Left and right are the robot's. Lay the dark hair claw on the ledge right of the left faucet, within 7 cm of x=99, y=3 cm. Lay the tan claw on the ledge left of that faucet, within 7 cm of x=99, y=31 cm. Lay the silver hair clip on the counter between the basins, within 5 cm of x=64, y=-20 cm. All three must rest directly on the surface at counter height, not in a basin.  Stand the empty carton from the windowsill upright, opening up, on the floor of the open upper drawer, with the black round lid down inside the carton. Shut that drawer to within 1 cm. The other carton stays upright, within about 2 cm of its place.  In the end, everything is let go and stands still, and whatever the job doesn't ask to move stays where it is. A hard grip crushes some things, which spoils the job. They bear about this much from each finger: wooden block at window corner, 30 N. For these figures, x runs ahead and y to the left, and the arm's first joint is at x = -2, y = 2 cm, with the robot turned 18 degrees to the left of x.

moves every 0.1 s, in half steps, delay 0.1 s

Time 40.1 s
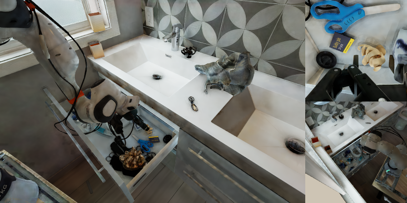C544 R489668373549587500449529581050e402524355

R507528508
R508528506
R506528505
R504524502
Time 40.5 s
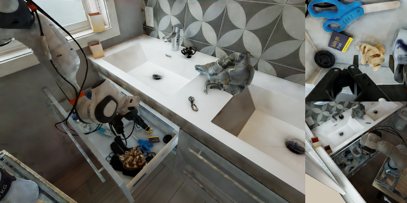C544 R489668374549587501448528581050e403525355

R502520501
R500512500
R500506500
hold
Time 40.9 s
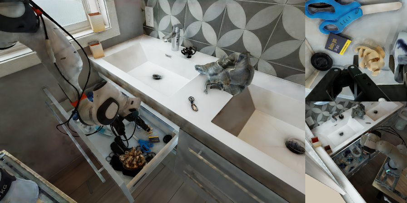C544 R490671375549587502448528580050e404527355

hold
hold
R499500497502502501460
R499500497502502501460
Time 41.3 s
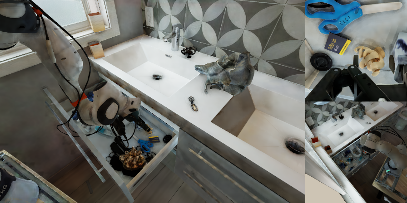C544 R490671375549587502447528580048e404527355

R499500497500502500460
R499500493500502500463
R499500493500502500469
R499500493500502500469
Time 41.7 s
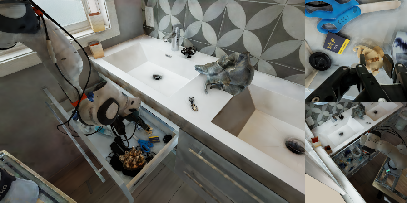C544 R490671375549587502447528580031e404527355

R499500493500502500469
R499500493
R499500493
R499500493
R499500493
R490482493498502504490
R479466493
R469444490498502508490
R459424490498502510490
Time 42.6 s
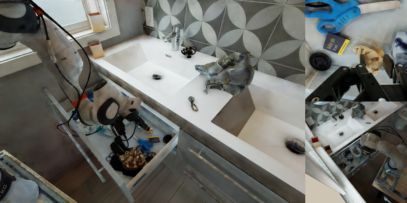C544 R490671375549587502448527581031e404526355

R448402485499502513490
R442386478499500513490
R441386470499500513490
R439392465497498512490
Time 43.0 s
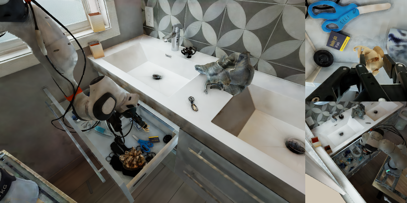C544 R486663375546589502448525582031e403518351

R445410466497498512490
R450424470498498510490
R461444475497498507490
R472458480497498505490
